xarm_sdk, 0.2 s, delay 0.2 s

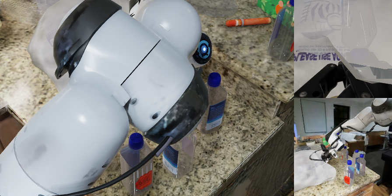R 639 273 37, 16 76 -63, 98 -19 3, 31. Camera -20 -320 845, 52 42 -75, 63 -77 0
arm.set_servo_cartesian([639.1, 273.0, 37.1, 177.7, -51.0, 80.9])
arm.set_gripper_position(310)

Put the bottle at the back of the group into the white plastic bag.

arm.set_servo_cartesian([636.7, 272.3, 38.5, 178.1, -50.5, 80.8])
arm.set_gripper_position(561)
